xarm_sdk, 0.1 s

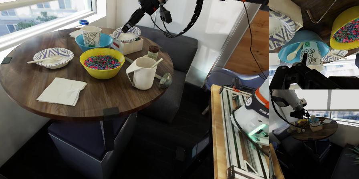R 612 -32 144, 56 34 -76, -33 93 18, 88. Camera 352 534 364, 22 -71 -66, -92 -38 10
arm.set_servo_cartesian([612.1, -32.5, 144.3, 166.9, 39.0, -168.5])
arm.set_gripper_position(842)

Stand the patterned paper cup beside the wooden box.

arm.set_servo_cartesian([690.4, -37.3, 125.9, 176.6, 45.1, -153.2])
arm.set_gripper_position(850)
